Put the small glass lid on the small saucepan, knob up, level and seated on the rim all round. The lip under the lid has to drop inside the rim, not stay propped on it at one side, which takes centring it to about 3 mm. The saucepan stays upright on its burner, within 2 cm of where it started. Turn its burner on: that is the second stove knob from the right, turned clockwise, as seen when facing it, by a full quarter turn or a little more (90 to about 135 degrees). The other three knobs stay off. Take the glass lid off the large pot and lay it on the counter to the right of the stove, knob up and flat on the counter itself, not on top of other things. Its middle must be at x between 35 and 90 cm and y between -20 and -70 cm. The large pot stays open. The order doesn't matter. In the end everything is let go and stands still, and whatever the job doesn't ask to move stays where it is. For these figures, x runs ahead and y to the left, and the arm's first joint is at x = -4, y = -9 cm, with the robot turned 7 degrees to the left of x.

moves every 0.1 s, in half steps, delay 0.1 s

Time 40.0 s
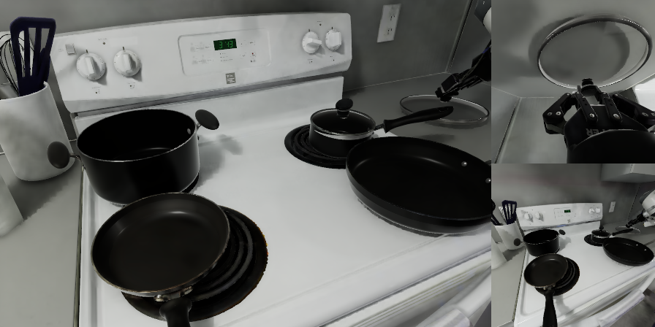C532 R643585473473574562408498462037e644483335

R501458551513500501490
R500458549513500501490
R502458547512500502490
R502458547512500502490
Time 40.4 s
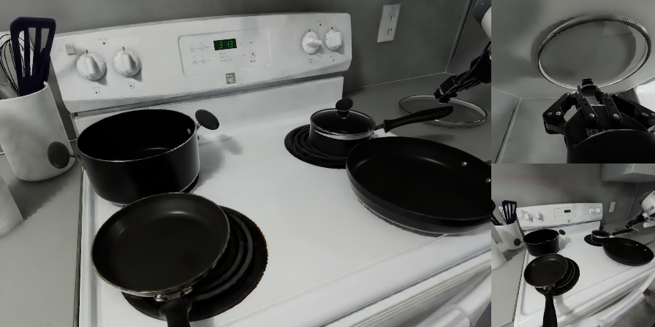C532 R643586474473573562408498462037e645484336

R502460542512500502490
R499468535509500501490
R499478524
R498490512
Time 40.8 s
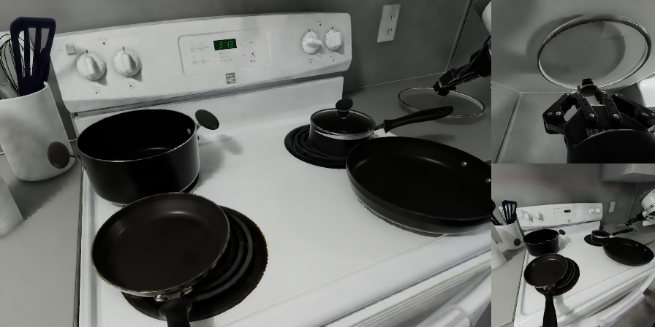C532 R643581479473570566408499462037e645485337

hold
R499504496
R500504496
R500500496
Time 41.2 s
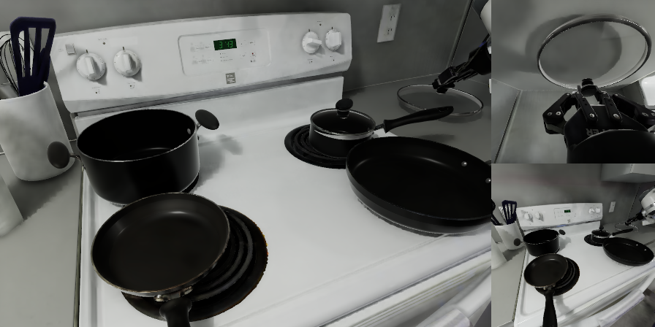C532 R643581480472570566408500462037e645486338

R500498496
R500498496
R499498496
R499498496
R499498496
R499498496
R499506496
R499514496
R499522496
R500526496
R501528497
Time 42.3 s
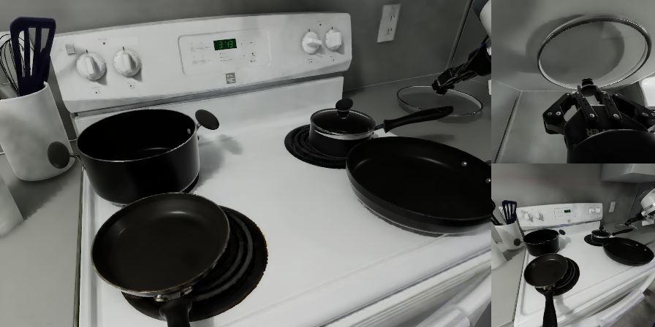C532 R643582480473570566407500462036e645486338

R502526499
R502522499
R503520501
R503518503
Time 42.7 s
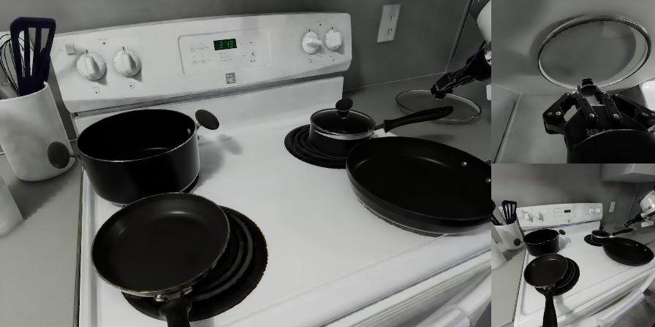C532 R642585479473570566407500462036e645487339

R505514502
R506510504
R504508505
R504506505
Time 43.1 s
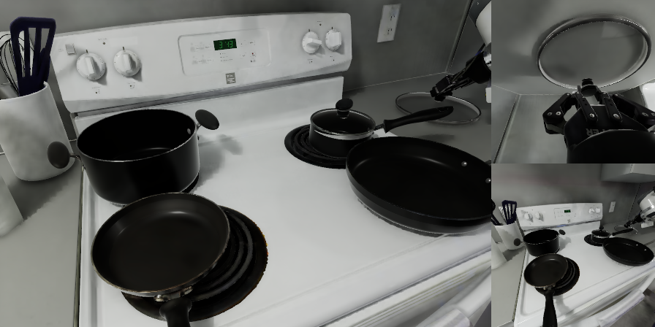C532 R642586479473570566407500462036e645488339

R502504506
R502504506
R502504506
R502504506
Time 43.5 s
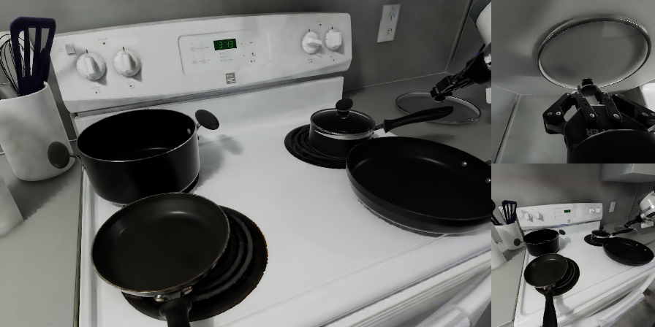C532 R643587479473570566408500462036e645488339

R502502506
R501502504
hold
hold
